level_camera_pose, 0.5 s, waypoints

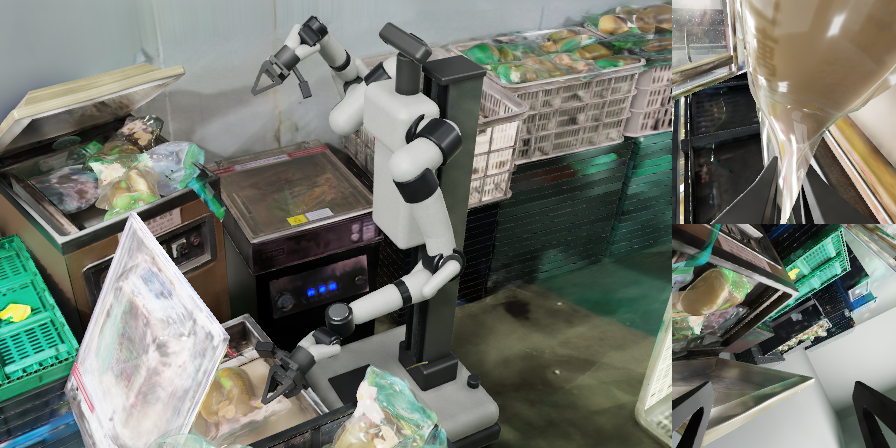R -203 772 1726, -70 61 -36, 11 -41 -91, 89. L -148 1210 1093, -62 36 -69, 23 93 28, 13. Base. Camera 1916, 0 56 83, 100 0 0
R449693682430561464511459409089 L463802523438536431523593528013 B500500500

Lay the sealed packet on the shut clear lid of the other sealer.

R449693681 L464802524437537432524593529000
